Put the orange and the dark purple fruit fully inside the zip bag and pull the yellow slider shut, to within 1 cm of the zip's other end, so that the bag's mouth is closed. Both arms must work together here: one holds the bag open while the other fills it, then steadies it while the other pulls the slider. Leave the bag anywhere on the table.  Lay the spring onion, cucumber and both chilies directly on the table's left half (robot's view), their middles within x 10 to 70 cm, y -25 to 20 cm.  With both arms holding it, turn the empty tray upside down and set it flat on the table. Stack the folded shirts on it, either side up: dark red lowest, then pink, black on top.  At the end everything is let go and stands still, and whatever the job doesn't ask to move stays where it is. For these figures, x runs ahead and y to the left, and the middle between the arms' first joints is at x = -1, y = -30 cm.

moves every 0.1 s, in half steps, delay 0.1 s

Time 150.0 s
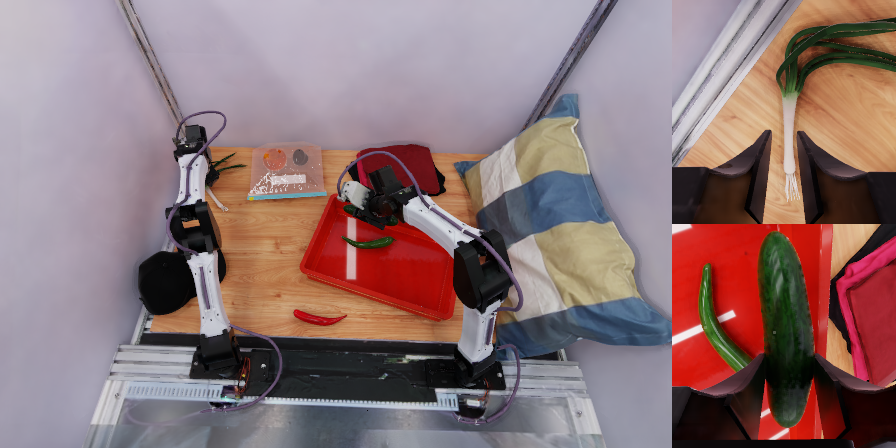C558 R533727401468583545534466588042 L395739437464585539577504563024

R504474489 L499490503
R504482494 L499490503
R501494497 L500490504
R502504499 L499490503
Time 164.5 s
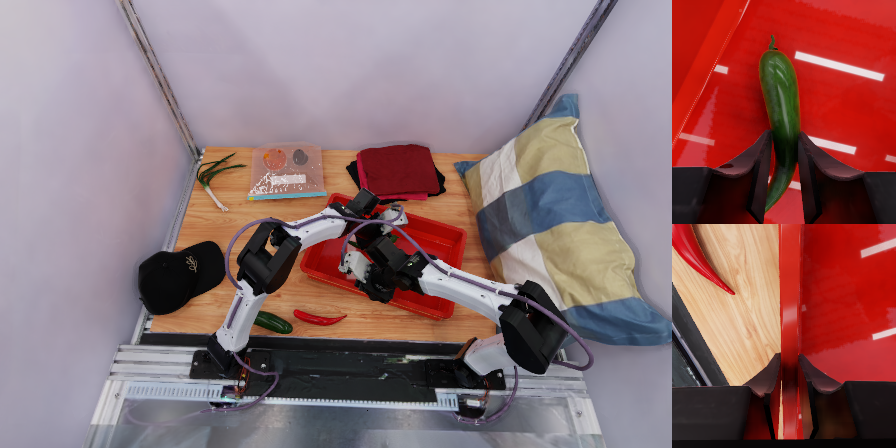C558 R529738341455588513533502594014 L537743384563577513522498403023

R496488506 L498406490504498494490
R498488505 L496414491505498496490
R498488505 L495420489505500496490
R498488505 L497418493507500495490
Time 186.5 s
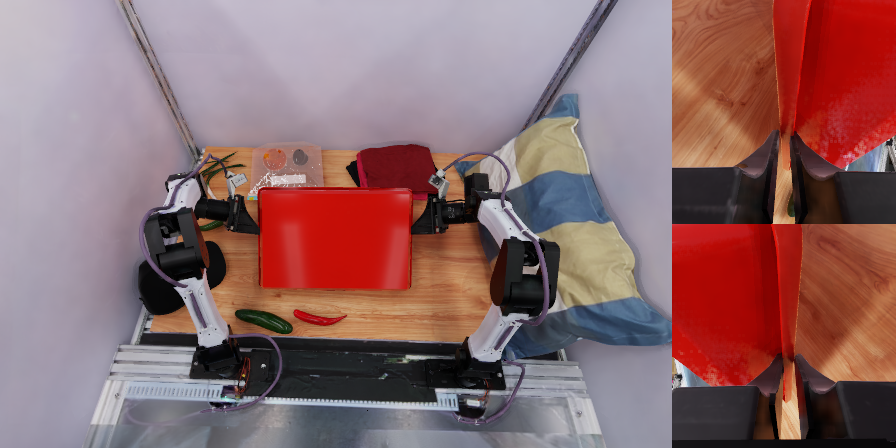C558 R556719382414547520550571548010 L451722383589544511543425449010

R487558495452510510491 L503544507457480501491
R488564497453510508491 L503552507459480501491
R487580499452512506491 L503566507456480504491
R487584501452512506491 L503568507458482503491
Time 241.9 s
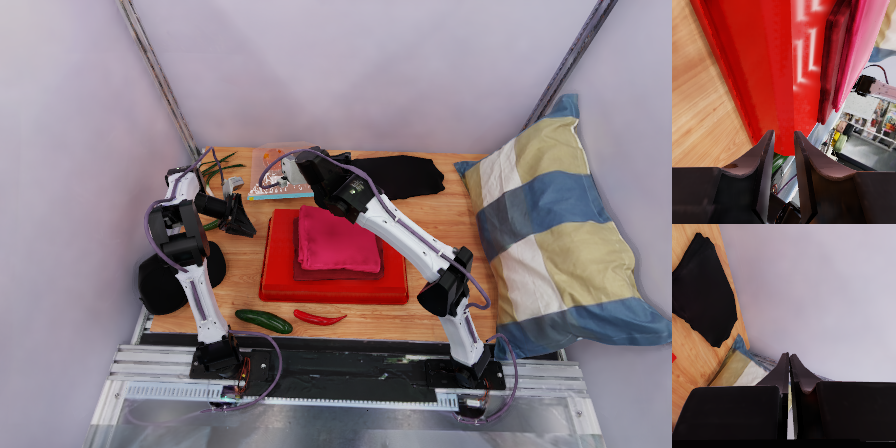C558 R510666406501539592499408539000 L445726384584554501554416494019

R504486498
R504488498
R502490499
R502492499
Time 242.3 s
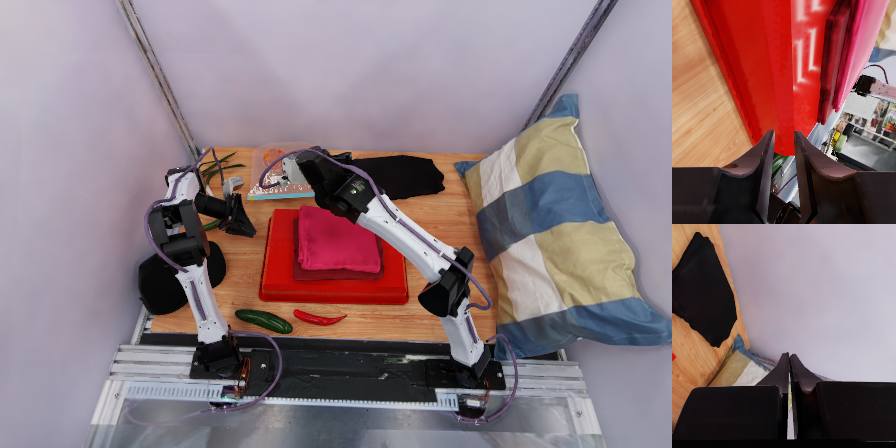C558 R510666405501538592500408538000 L445726384584554501554416494019

R500496500
hold
hold
R516522511493498499514
R532546519487498499507
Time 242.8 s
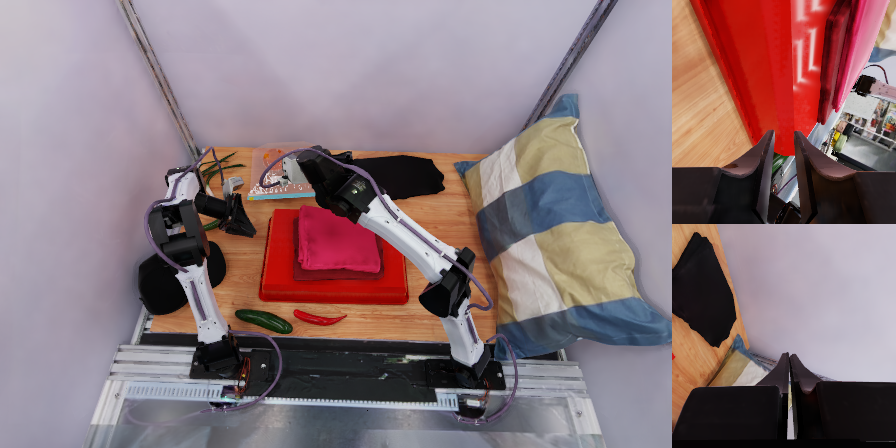C558 R510665405501538592500408538000 L445726384584554501554416494019

R547570527481496497506
R552582534480494500500
R547584538479492503500
R538582536481490506505
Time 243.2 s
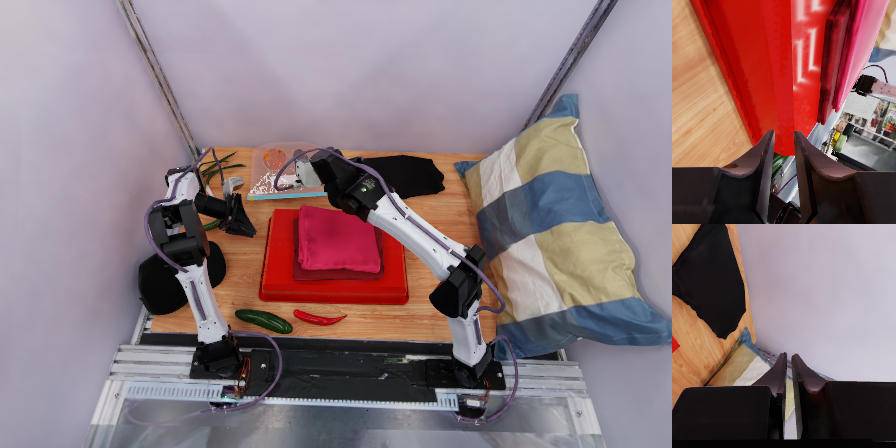C558 R519674407503546589497411546004 L445726384584554501554416494019

R517556528488490507505
R516556526487490506507
R521560528487490506500
R533572529483488505500
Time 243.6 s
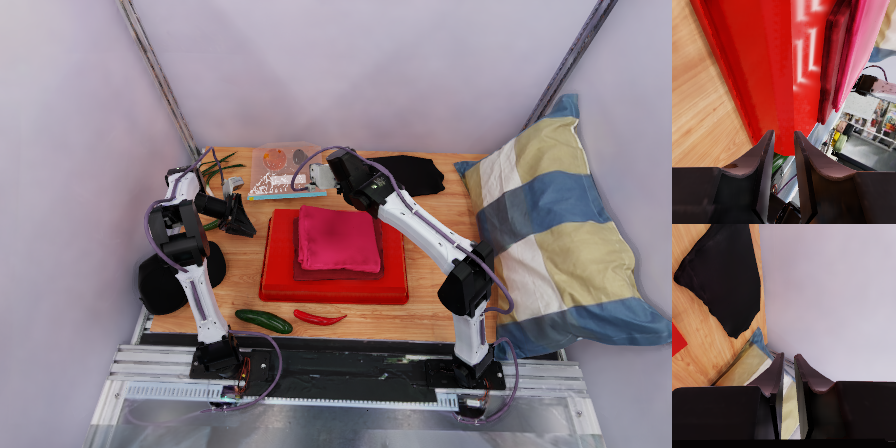C558 R525683411501554584497416554010 L445726384584554501554416494019

R526558524486490504500
R527560527486492504505
R525560528486490504505
R530576528482488504500
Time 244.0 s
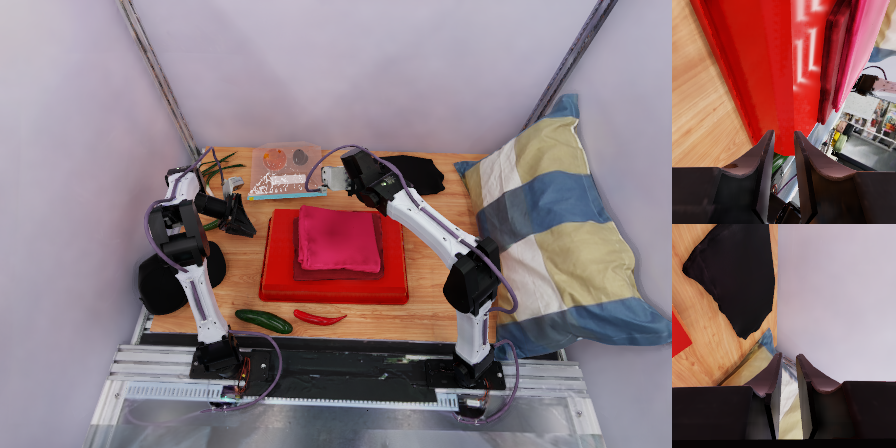C558 R532692415500560580496420560014 L445726384584554501554416494019

R523564523486490504500
R529566527486492504500
R527570527484490503500
R531582530481488502500
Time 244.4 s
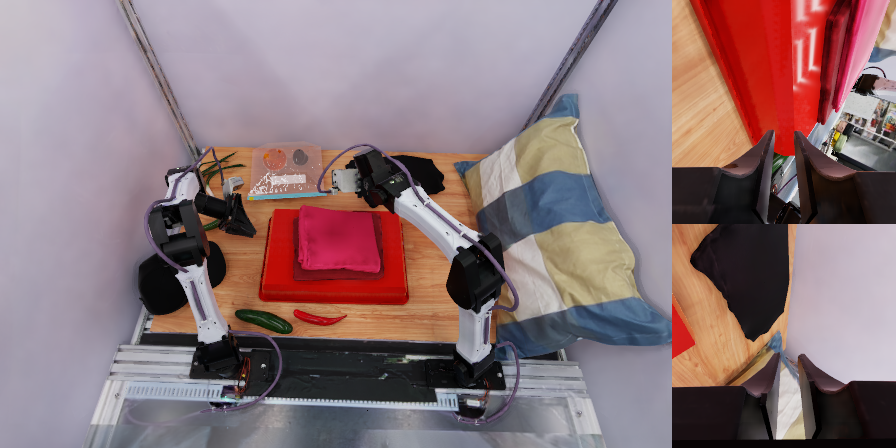C558 R538700418499565576495424565016 L445726384584554501554416494019

R521572523484490503500
R527588525480490500509
R527602525478490499509
R531620530473488499506
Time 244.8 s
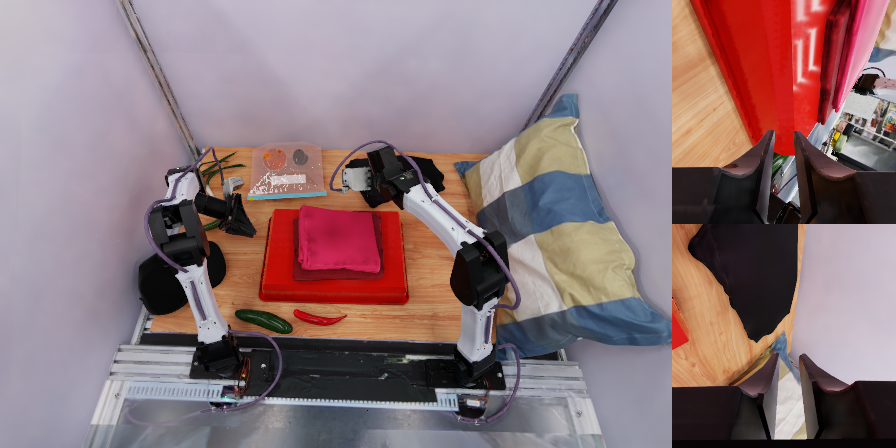C558 R545704421497569572495428569022 L445726384584554501554416494019

R521612523475490498500
R530618524475490498500
R529616522475490498500
R535622526473488499500
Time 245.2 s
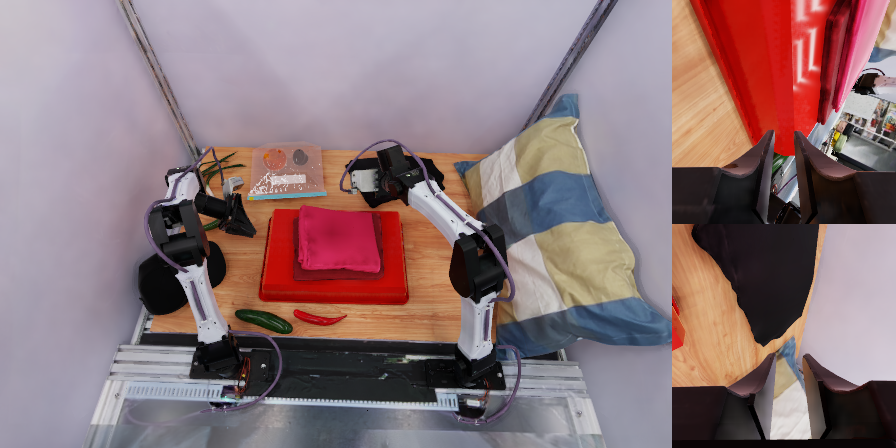C558 R551712424496574567493433574025 L445726384584554501554416494019

R524608520476490500500
R529610522476490500508
R530602524477490502508
R534606527475488502507
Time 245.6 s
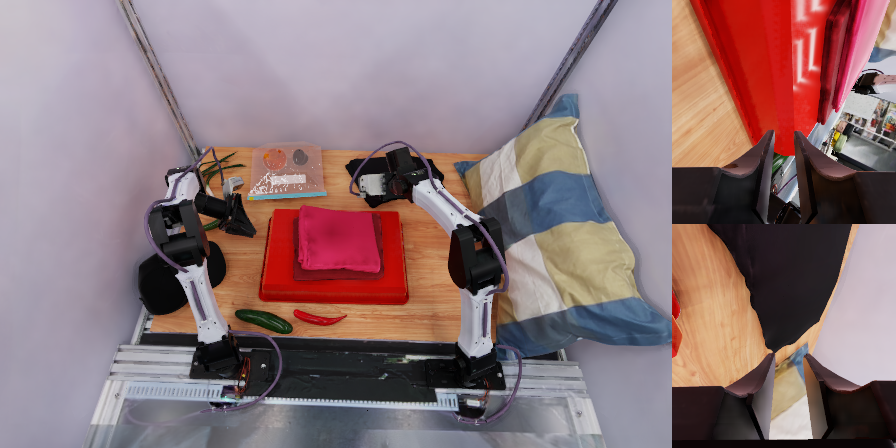C558 R557723427496580560491440580029 L445726384584554501554416494019

R520590522479488503500
R522586521479490503500
R515578515481490502500
R510576518481490502500
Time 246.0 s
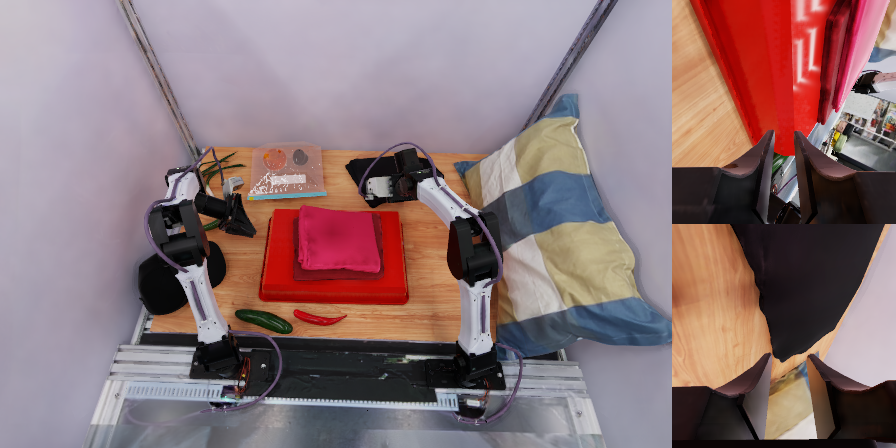C558 R563732431496584554489445583033 L445726384584554501554416494019

R507574510483492501500
R501574506484494503500
R501568506486496502500
R498562510488496503500
